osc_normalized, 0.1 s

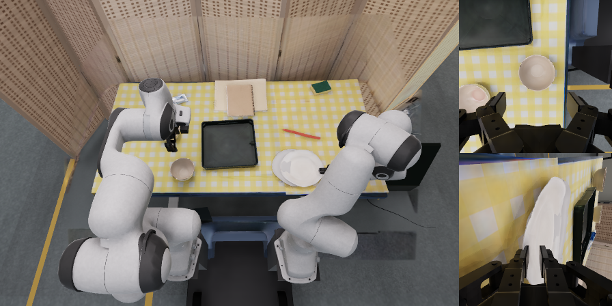R 336 -410 36, 20 84 -51, 12 50 86, 14. L 332 248 321, 2 -1 -100, -100 0 -2, 71. Camera -198 3 1233, 46 3 -89, 2 -100 -2

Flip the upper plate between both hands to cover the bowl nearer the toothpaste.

[0.000, 0.001, 0.023, -0.007, 0.010, 0.000, 0.99, 0.000, 0.000, 0.000, 0.000, 0.000, 0.000, -0.29]
